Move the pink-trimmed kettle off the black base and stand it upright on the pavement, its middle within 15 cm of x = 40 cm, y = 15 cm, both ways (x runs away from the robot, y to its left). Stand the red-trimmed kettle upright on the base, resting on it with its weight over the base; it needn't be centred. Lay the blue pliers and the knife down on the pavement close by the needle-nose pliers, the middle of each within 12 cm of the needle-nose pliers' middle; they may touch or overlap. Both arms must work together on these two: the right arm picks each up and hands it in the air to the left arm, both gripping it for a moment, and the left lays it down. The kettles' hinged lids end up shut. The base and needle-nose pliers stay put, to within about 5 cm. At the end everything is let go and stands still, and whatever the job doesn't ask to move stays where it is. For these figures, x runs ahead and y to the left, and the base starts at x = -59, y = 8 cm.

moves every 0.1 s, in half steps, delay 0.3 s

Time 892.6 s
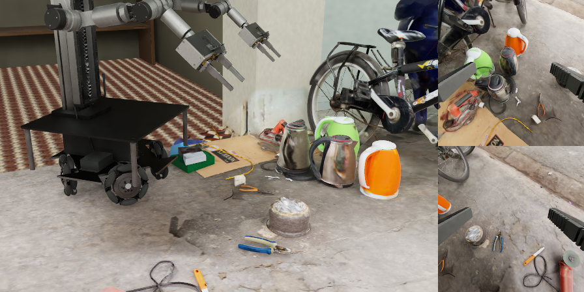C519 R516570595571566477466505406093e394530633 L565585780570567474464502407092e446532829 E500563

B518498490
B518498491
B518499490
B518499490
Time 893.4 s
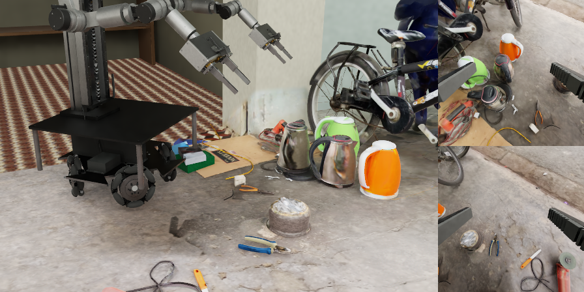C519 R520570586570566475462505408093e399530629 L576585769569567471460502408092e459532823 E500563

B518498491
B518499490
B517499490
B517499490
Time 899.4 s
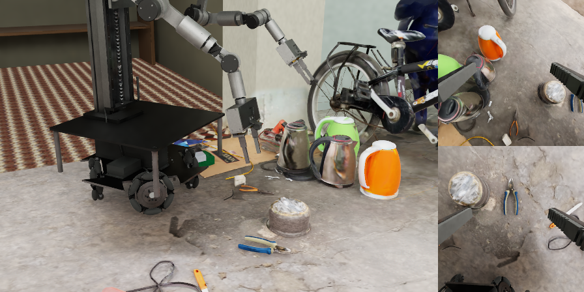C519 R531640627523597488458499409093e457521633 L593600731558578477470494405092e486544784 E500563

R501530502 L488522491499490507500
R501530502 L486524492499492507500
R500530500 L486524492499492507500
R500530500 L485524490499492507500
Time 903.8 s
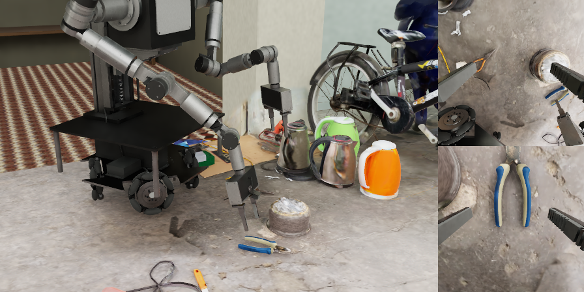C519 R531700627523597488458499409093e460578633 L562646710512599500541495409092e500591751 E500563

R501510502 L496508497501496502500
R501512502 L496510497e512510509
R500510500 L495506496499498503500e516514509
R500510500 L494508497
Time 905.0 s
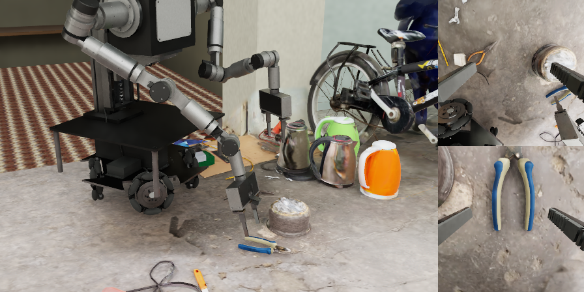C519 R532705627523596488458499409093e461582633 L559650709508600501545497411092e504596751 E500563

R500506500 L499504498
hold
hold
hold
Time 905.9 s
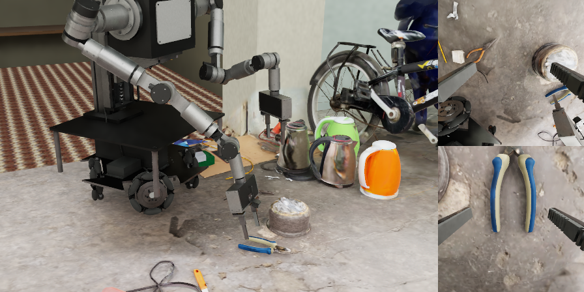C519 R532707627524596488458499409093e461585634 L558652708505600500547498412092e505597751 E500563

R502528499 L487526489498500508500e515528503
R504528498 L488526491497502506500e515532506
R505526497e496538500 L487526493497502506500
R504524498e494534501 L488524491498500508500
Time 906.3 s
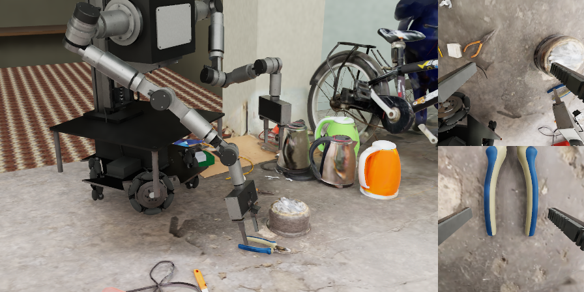C519 R531714627523597489459500409093e460591633 L554658705498600497547499412092e506602750 E500563

R504520498 L488526491498500508500
R502512499500500500460 L488524491497502506500
R500504500500500500460 L486524492498502508500
R500490500500500500460 L485524490496500509500e510506510
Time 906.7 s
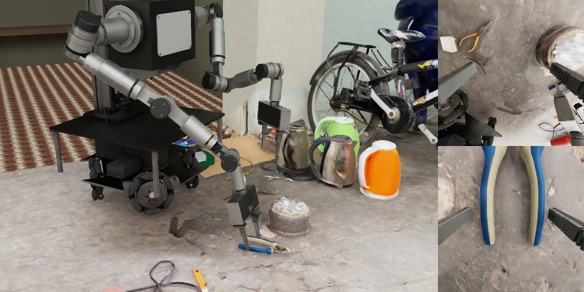C519 R533717626524597489458500409093e459596633 L552662704493600496546499411092e507606750 E500563

R500480500500500500460 L488524491495500507500e511506512
R498478501500502500460 L489524492497502506500
R497480499500502500460 L488522491498502508500
R499478498500500500460 L493512495
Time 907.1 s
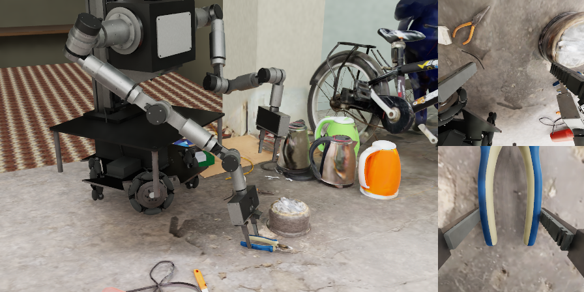C519 R533717626523597489459500409067e456601633 L549667701487599493546500411092e508607750 E500563

R496478500
R500476500
R498480501
R500488500
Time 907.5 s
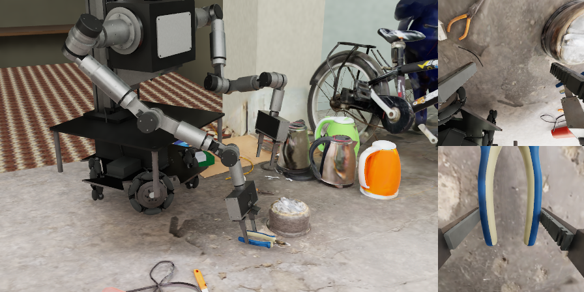C519 R531712627522597489458500409067e450606633 L547670700483598492545501411092e509607751 E500563

R500490500
R502484499 Le509504509
R502486499 Le510504510
R500488500
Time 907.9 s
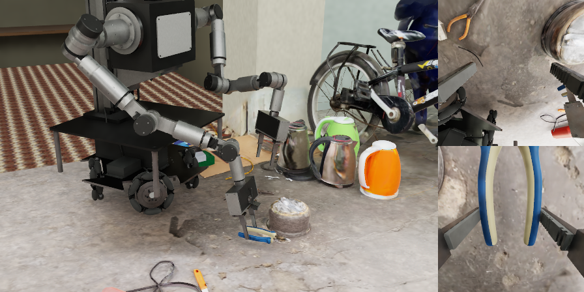C519 R531708627522597489458500409067e447608633 L547670700483598492545501411092e509607751 E500563

R500488500
R501488502
R500490500
R500490500
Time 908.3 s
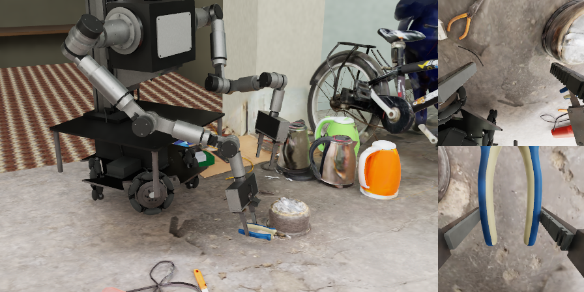C519 R531705627522597489458500409067e446609633 L547671700482598492545501411092e510608752 E500563

R500492500
R500492500
R500492500
R502494499
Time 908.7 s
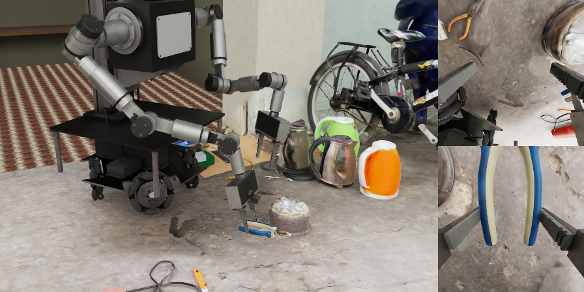C519 R531702627522597489458500409067e445610633 L547671700482598492545501411092e510608752 E500563

R501494502
R501492502
R500492500
R500494500
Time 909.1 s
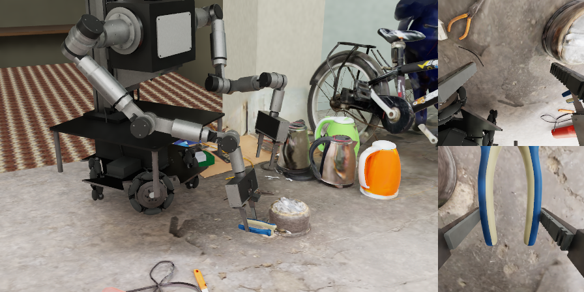C519 R531701627522597489458500409067e445610633 L547671700482598492545501411092e510608752 E500563

R500494500
R502492499
R500492500
hold
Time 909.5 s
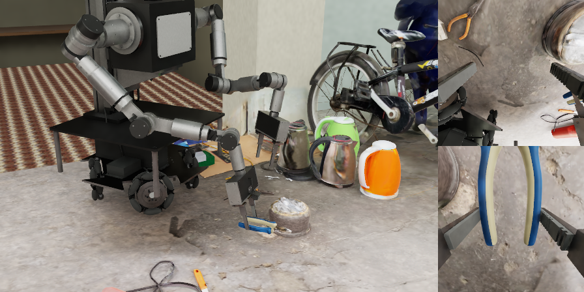C519 R531699627522597489458500409067e445610633 L547671700482598492545501411092e510608752 E500563

hold
hold
hold
hold
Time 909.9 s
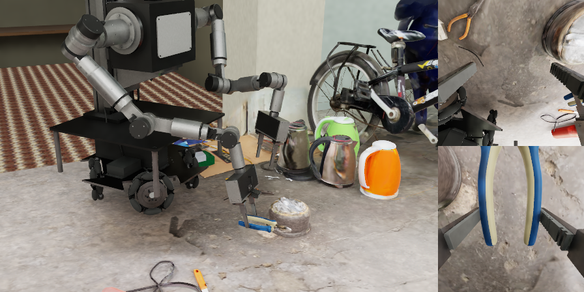C519 R531698627522597489458500409067e445610633 L547671700482598492545501411092e510608752 E500563

R508494532502488499490e504500507
R524476610502460499490e513492525
R530456696502428499490e524484544
R515444743503408496490e527478554
R490442743501404497490e524478555
R473452695496420497490e522478547
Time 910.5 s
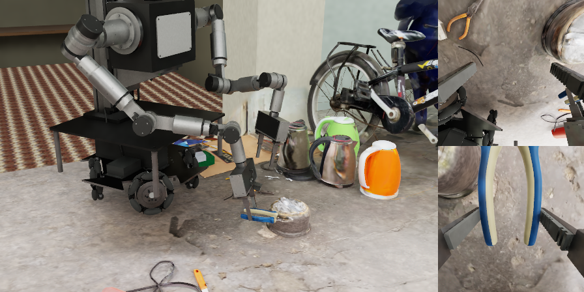C519 R534694642524597495478500402067e446609636 L547671700482598492544501410092e510608752 E500563

R476470618498450496490e512486530
R490490544500480500490e504496511
R498500505
hold
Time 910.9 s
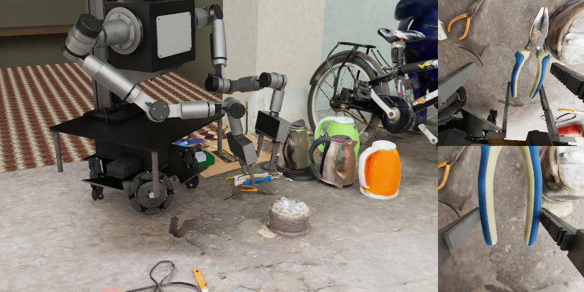C519 R532683687524597510541500409067e451604646 L547671700482598492545501410092e510608752 E500563

hold
hold
L501512497
L501520493499498503500
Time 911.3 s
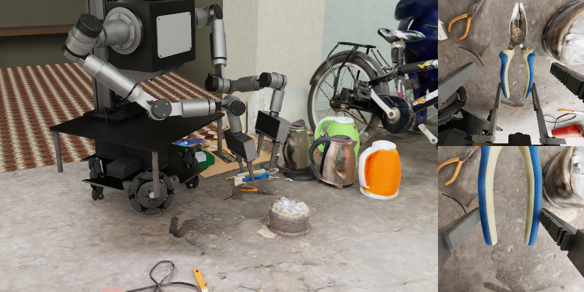C519 R531683690523597511546499411067e452604648 L547671700482598492545501411092e510608752 E500563

L500522491
L501522493497498504500
L497522495
L497522495
L497522495
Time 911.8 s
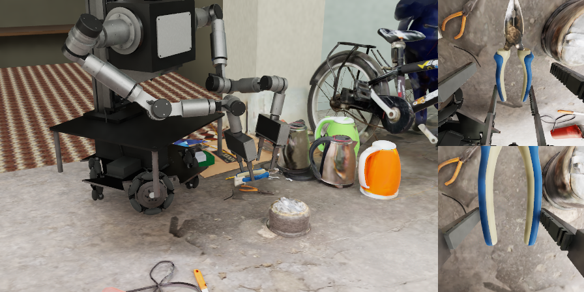C519 R531683690523597511546499411067e452604648 L547674699481598491545501411092e511608752 E500563

L496522497
L496522497
L496522497
L497518499
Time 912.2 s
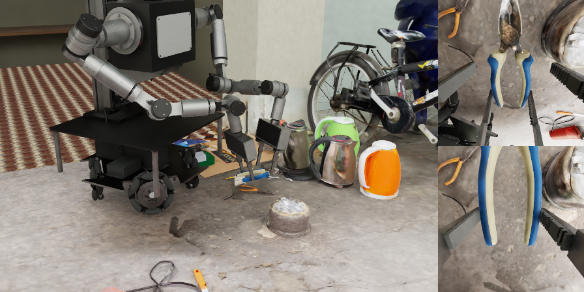C519 R531683690523597511546499411067e452604648 L547678697481598490546500411092e511608752 E500563

L496514500
L497508499501500502460
L500504500501500502460
L502500499500500500460
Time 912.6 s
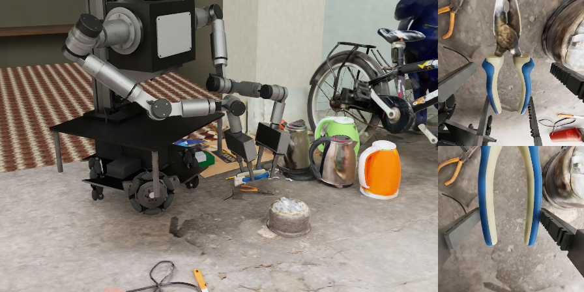C519 R531683690523597511546499411067e452604648 L547682697481598490546500411092e511608753 E500563

L500500500500500500460
L500502500500500500460
L500502500500500500460
L500500500500500500460
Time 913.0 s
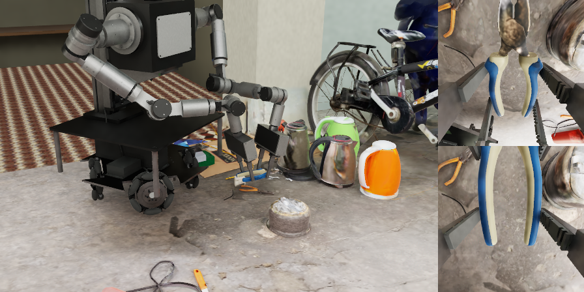C519 R531683690523597511545499411067e452604648 L545683697480597491546502411061e511608753 E500563

hold
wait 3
R500502500500500500526
R501500502500500500526
R500500500500502500521
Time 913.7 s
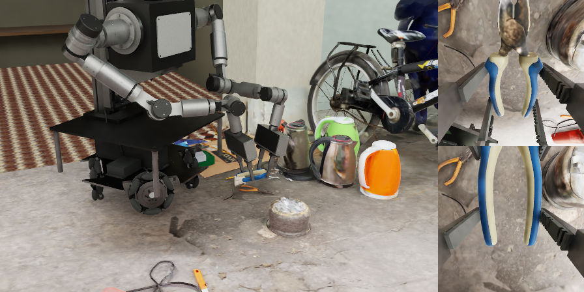C519 R531683690523597511545499411067e452604648 L545683697480597491546502411061e511608753 E500563

R500502500500502500508
hold
hold
hold
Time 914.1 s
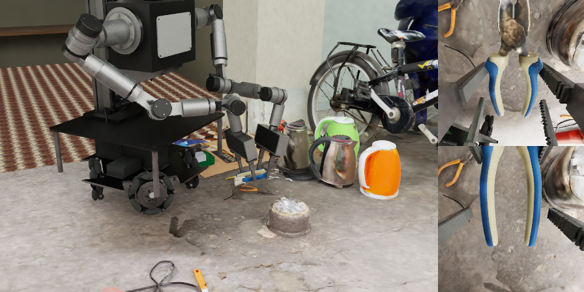C519 R531682690524597511545499411092e452604648 L545684698480597491546502411061e511608753 E500563

R497490499 L505510504
R495478498 L511518508
R493476495 L512520509499506498490
R493478492 L508522511499514498490
R494476494 L505524513500518500490
R494476494 L501522515500520500490
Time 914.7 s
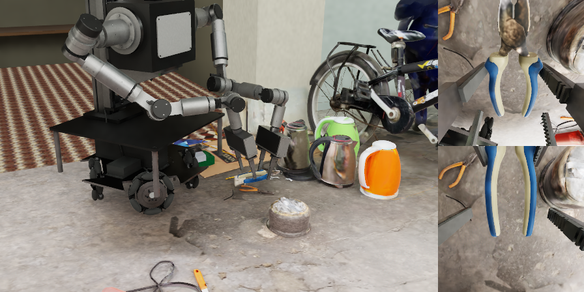C519 R531679690524596511545499411092e452604647 L547686699480598491545501411061e512608754 E500563

R495478491500500500488 L501522515500522500490
R494478489500500500488 L500522513500522500490
R494478489500500500483 L499522514500520500490
R495478487500500500487 L499522514499520498490
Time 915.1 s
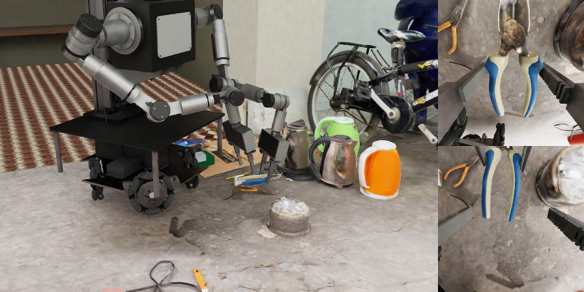C519 R530673689524596511545499411089e451605645 L547691702479597494532501405061e515608756 E500563

R497480486500500500483 L501522515499522498490
R497480486500500500487 L500522516502522499490
R495478487500500500482 L499522514502520499490
R495480487500500500486 L500522513500522500490
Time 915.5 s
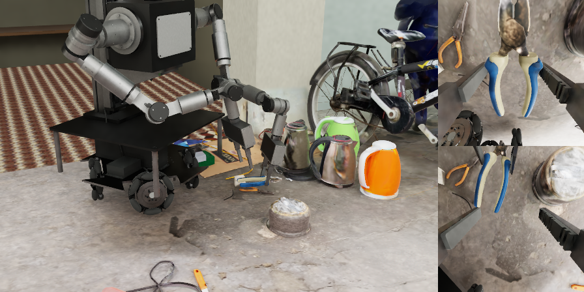C519 R529668686524596511545499411064e451605642 L547696705479598497514500401061e517609758 E500563

R498490492500500500494 L501522515500522500490
L500522513499520498490
L499522514499520498490
L500522516500522500490
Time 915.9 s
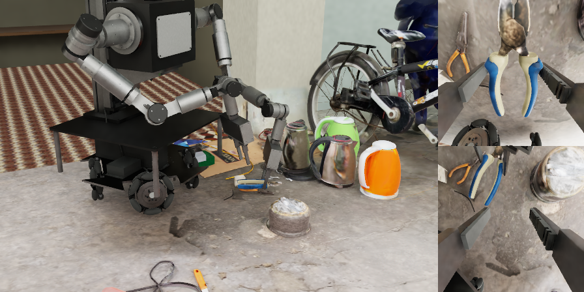C519 R527664684524597511545499411048e451606641 L547700708479598501499500400061e518609759 E500563

L499522514502522499490
L500522513502520499490
L500522513500518500490
L500522513499516498490
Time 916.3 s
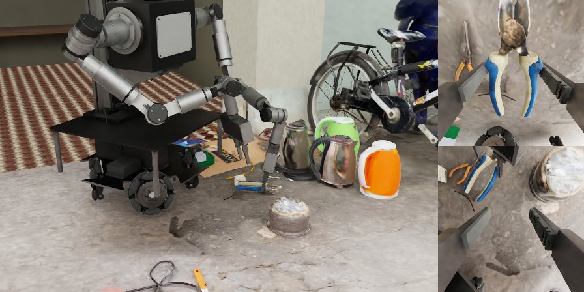C519 R527664684524597511545499411047e451606641 L547704711480598504482500402061e520609760 E500563

L500524513500518500490
L500524513500522500490
L500524509500516500490
L498526505500508500490
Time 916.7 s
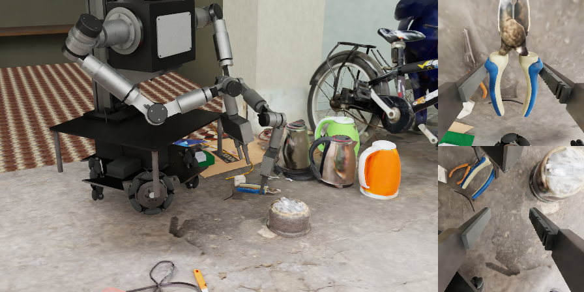C519 R527664684524597511545499411047e451606641 L547710714481598507467500406061e521608760 E500563

L501524502
L500522500
L501518497
L500516500
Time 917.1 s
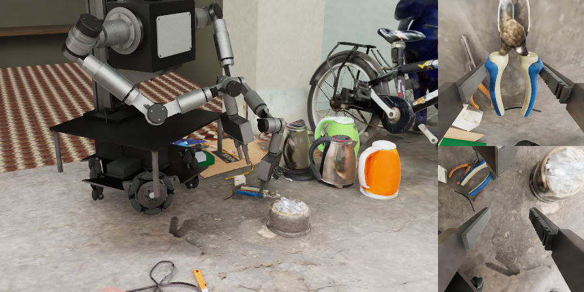C519 R527664684524597511545499411047e451606641 L547714717482598509459501409061e522607759 E500563

L502510499500500500516
L501502497500500500516
L501500497500500500512
hold
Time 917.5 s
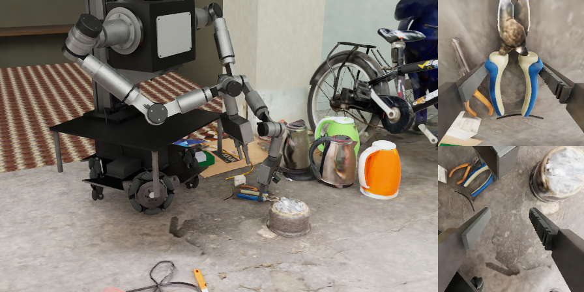C519 R527664684524596511545499411047e451606641 L547718717482598509459501409063e524605757 E500563

hold
hold
L500492500
L500484500
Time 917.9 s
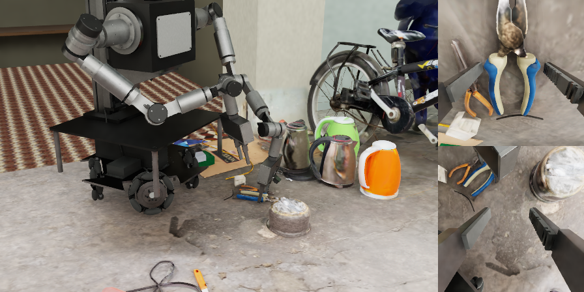C519 R527664684524596511545499411047e451606641 L548718716482598509459501409076e524604756 E500563

L497488504
L498488501
L499488503
L501488502
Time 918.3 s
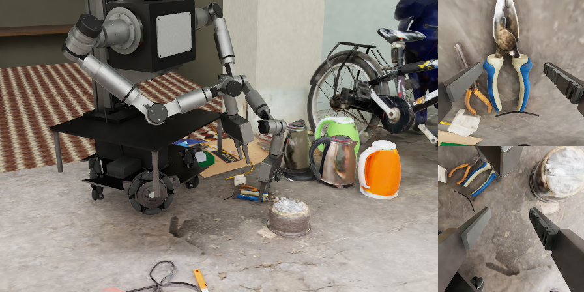C519 R527664684524596511545499411047e451606641 L548715715482598508459500409076e524605757 E500563

L499492503
L498492501
L500492500
L500492500
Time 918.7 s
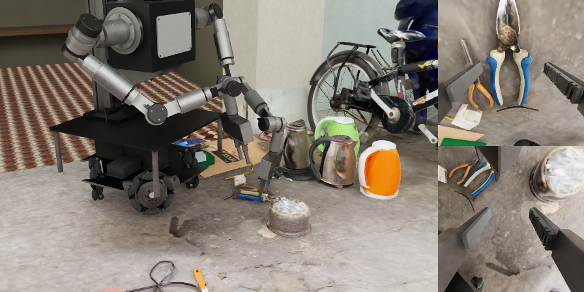C519 R527664684524596511545499411047e451606641 L548712715482598508459500409076e522607759 E500563

L500494500
L501494502
L501494502
L498494501
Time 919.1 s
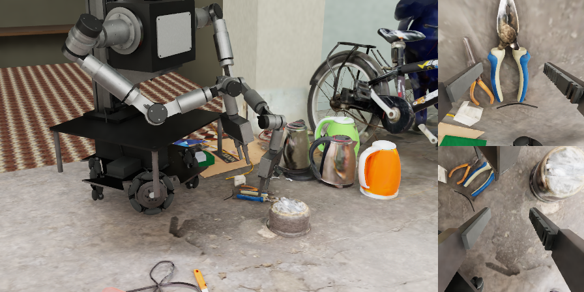C519 R527664684524596511545499411047e451606641 L548710715482598508459500409076e522608760 E500563

L498494501
L500494500
L500494500
L501494502
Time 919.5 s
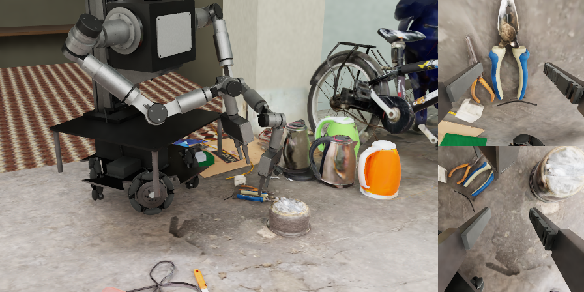C519 R527664684524596511545499411047e451606641 L548709715482598508459500409076e521609761 E500563

L501492502
L500496500
hold
hold
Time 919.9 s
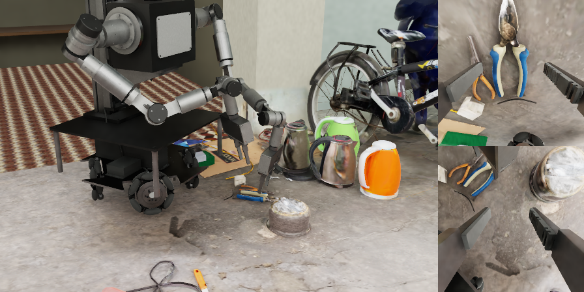C519 R527664684524596511545499411047e451606641 L548706715482598508459500409076e521609761 E500563

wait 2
R503506489500508500500e496504497
R509520458505526502500e488512491
R511538416510550506500e474520482
R506558374514572508500e464528476
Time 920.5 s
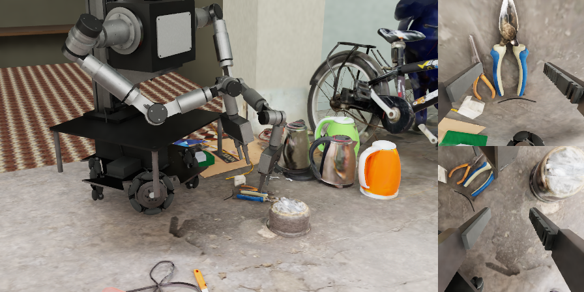C519 R527664683524597511544500410047e450606640 L548706715482598508459500409076e521609762 E500563

R492578336513586511500e454532470
R468596303509596513500e447532465
R440606285507602512500e440534462
R405610276503604514500e436530462
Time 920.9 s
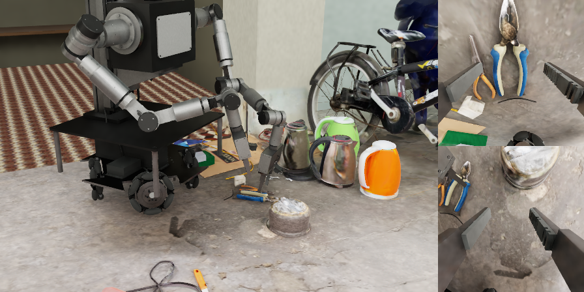C519 R530675657524597508493510401047e443611635 L548706715482598508459500409076e521609762 E500563

R378602284497598515500e438526466
R366588304493586513500e442520468
R369570335492572511500e446516472
R388550379491554509500e461510478
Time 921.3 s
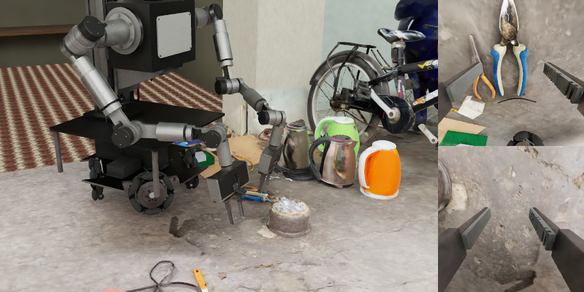C519 R515694615517598496430509429047e432617628 L548706715482598508459500409076e521609762 E500563

R432528430494530506500e475506488
R475510475499510503500e493502495
R495502496
hold
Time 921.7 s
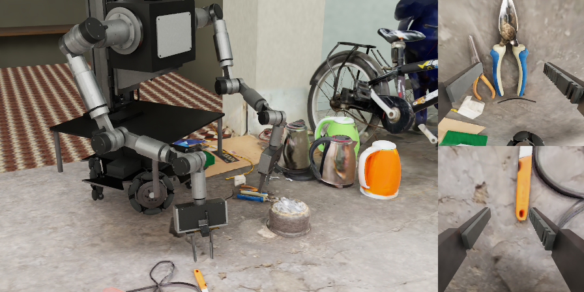C519 R487708582504599484404499472047e422620623 L548706715482598508458500409076e521609761 E500563

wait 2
R499510503 L501490497499492498500
R499520503 L500478496499482498500
R499522503 L497476495501480497500
R502522504 L497478495501482497500
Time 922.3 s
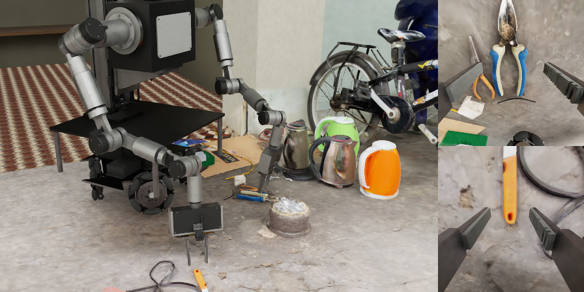C519 R486709582503599485404499473047e421620623 L548706714482598508460500409076e521610762 E500563

R503522501 L499478494500482500494
R501522497 L499478494500480500494
R501520497 L499476494501480497494
R501518497 L497476495501480497500
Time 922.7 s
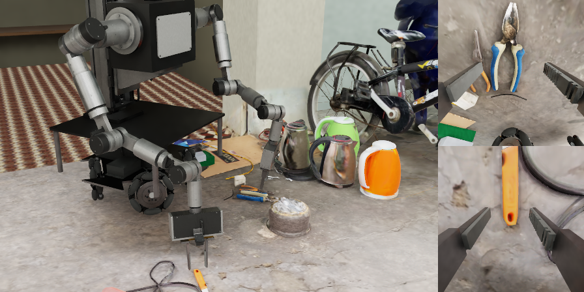C519 R487714583503599485404499473047e422620622 L548700714483598506475501403073e518611763 E500563

R501516497 L499478494499480498500
R501514497 L499478494499482498500
R501508497499500498460 L499476494500482500495
R502502499499500498460 L499476494500480500495
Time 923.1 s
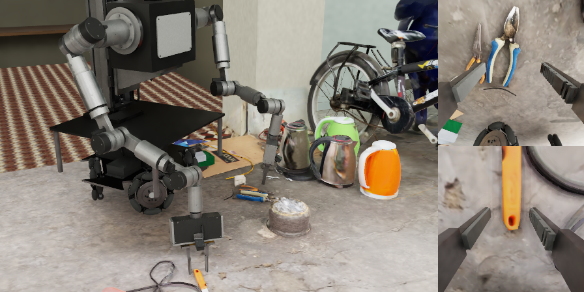C519 R487718583503599485404499473047e423619622 L548695712484599503489502401069e515612762 E500563

R500490500500500500464 L499476494501480497495
R500480500500500500477 L497476495501482497500
R500478500500500500478 L499476494499482498500
R498478501500500500478 L499478494499480498500
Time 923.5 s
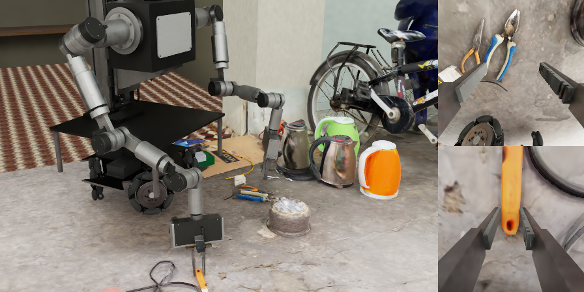C519 R488718582504599484404500473023e423619621 L548690711485599501504501400064e513613762 E500563

R500476500500500500478 L499478494501480497495
R500476500 L499476494502480499495
R500476500 L499476494500480500495
R500478500 L499476494499482498500
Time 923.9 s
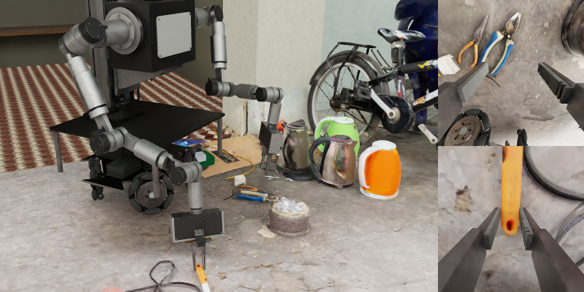C519 R488713582504599484404500473022e422619622 L548684709487599499519501402061e510613760 E500563

R500488500 L499478494499484498500
L499482494499484498500
L500486496501488497500
L498488496502490499495
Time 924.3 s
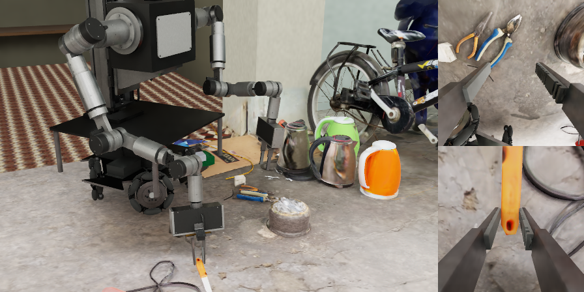C519 R488708581504599484404500473022e421620623 L548678708488599497534501406056e507612758 E500563

L499488498500488500495
L501488497500490500500
L498490496500492500500
L498490496499492498500
